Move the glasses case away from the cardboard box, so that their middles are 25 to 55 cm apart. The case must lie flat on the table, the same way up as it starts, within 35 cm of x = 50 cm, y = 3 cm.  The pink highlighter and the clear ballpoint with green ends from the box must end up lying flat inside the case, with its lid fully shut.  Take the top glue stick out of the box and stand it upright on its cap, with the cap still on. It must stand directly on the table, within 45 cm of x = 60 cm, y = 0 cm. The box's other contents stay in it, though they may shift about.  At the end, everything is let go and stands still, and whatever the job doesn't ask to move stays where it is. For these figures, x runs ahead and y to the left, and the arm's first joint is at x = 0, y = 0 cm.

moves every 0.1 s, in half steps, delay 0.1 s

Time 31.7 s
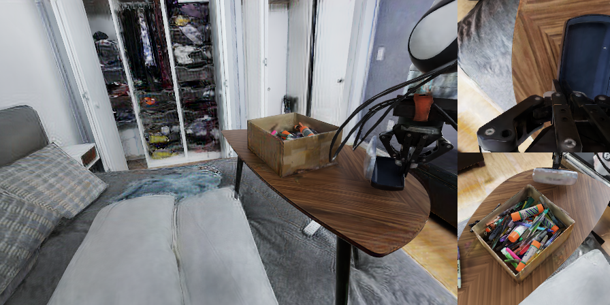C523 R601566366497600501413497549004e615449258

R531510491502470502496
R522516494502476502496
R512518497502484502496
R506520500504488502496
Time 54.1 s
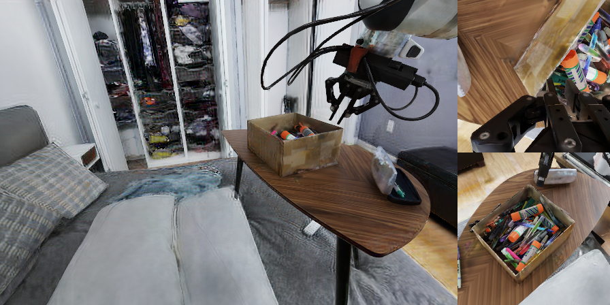C523 R570541399481593532421466551018e610448267

R441508585503524488500
R439506585503526490500
R437506585503526490500
R435506586503526492500
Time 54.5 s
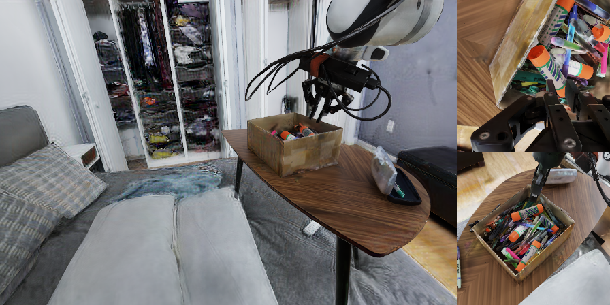C523 R560542408489593535425469558018e606448279

R435506588503526492500
R439506585503524494500
R457504568502520494500
R467502559502518494500
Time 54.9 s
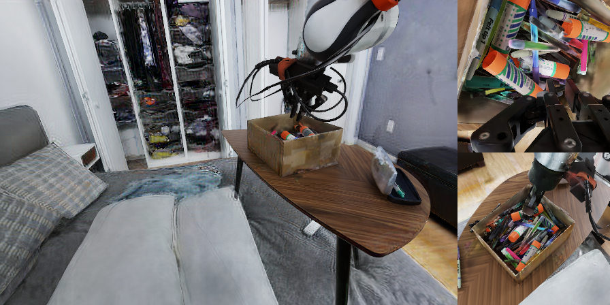C523 R550543418495592539429469563018e605449292

R476500550500518494500
R480496544499518492500
R481496538499516492500
R483494532500514494500
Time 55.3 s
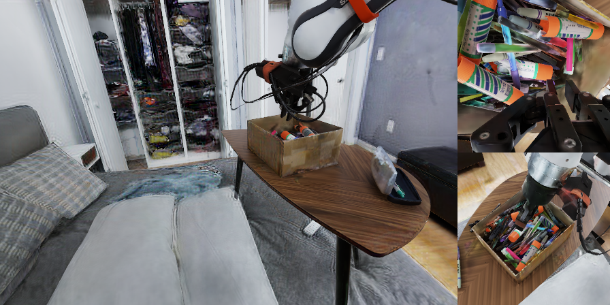C523 R545544425498592540432469567018e605452300

R486494527502512494500
R490494523502512494500
R494494523501512492500
R494494521499512492500
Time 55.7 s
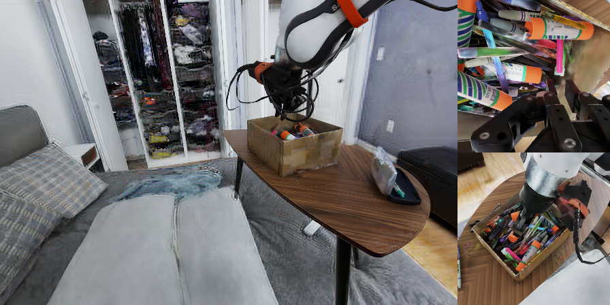C523 R541545428499591540434469568018e604453305

R496494520499512492500
R499492518500512494500
R505492516502510494500
R509492511502508494500
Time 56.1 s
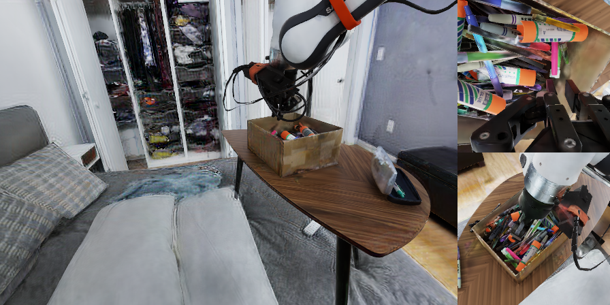C523 R539545429500592540435470570018e604454308

R511492509502508494500
R511490507502508494500
R511490507502508494500
R508492505502508496500
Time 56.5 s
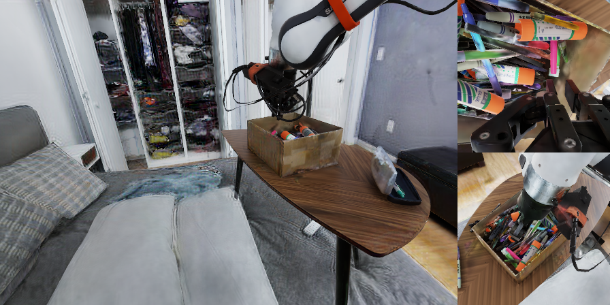C523 R540545430502591540435470570018e604455308

R504496504
hold
hold
hold
